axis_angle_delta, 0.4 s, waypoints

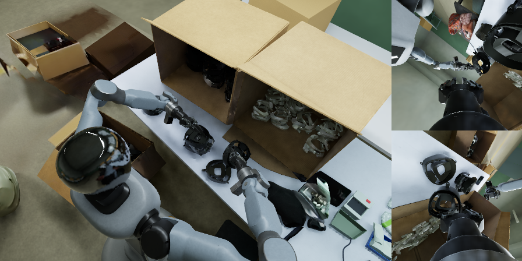R 521 -153 196, 55 70 -46, -34 69 64, 10. L 473 10 258, -16 -97 17, 77 -23 -59, 23. Camera -16 -362 1276, 40 33 -85, 63 -78 0

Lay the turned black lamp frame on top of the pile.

right position: -4.1 3.4 5.7; rotation: 0.88 -0.46 0.04 29.2; gripper: 0.0
left position: 0.0 0.1 -0.1; rotation: 0.39 0.85 0.35 0.2; gripper: 2.3
